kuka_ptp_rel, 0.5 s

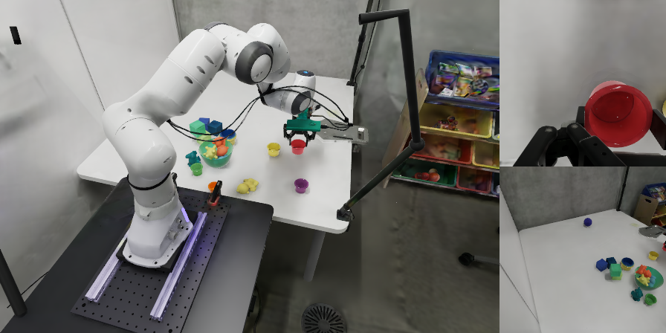R joints -37 53 7 -93 -11 147 -29, 586 -347 88, 2 -2 -100, -10 99 -2, 69. Camera -481 -406 940, 70 19 -69, 25 -97 -1

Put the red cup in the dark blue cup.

PTP_REL {A1 3.98, A2 -2.64, A3 0.22, A4 -4.41, A5 -0.04, A6 1.64, A7 4.58}
GRIP(54.0)
